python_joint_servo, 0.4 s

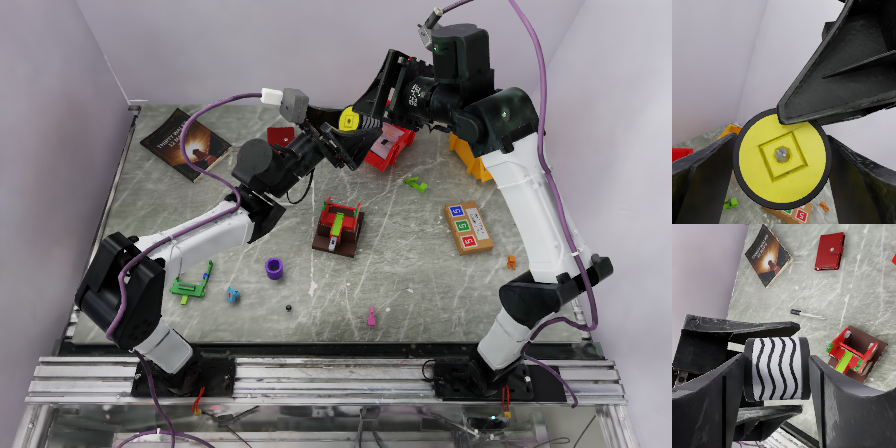R joints 30 98 127 -57 -7 35, 354 -50 416, 70 56 -45, 27 -79 -55, 53. L joints -38 88 61 51 14 -24, 349 -36 390, 55 -73 41, -83 -47 29, 71. Camera -200 28 953, 52 -3 -85, 0 -100 3
right.servo_j([0.528, 1.703, 2.223, -0.999, -0.130, 0.604])
right.gripper.move(0.053)
left.servo_j([-0.666, 1.542, 1.068, 0.896, 0.237, -0.415])
left.gripper.move(0.071)

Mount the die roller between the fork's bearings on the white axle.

right.servo_j([0.529, 1.702, 2.232, -0.998, -0.117, 0.601])
right.gripper.move(0.012)
left.gripper.move(0.073)
